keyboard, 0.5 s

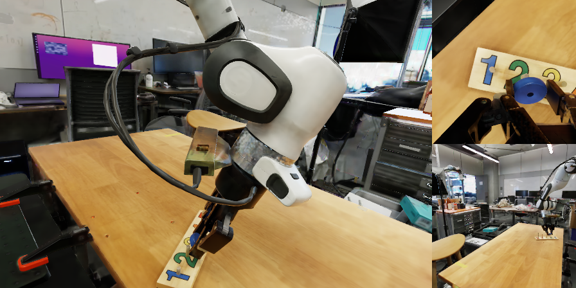R -7 296 362, -44 89 7, 4 -5 100, 38. Camera 340, 2 31 95, 100 -8 0

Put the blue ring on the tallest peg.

> d23 r14 s6 k1 l11 x18
